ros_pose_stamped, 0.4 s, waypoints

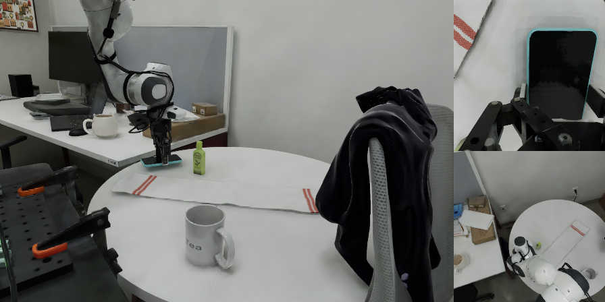R 556 383 21, 2 2 -100, 18 98 2, 71. Camera 100 -524 404, 61 72 -32, 77 -63 5
pose: {position: {x: 0.5558, y: 0.3833, z: 0.0208}, orientation: {x: 0.092, y: 0.996, z: 0.010, w: 0.007}}
gripper: {position: 0.0712}

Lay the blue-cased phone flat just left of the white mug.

pose: {position: {x: 0.5477, y: 0.3770, z: 0.0513}, orientation: {x: 0.092, y: 0.996, z: 0.000, w: 0.000}}
gripper: {position: 0.0310}
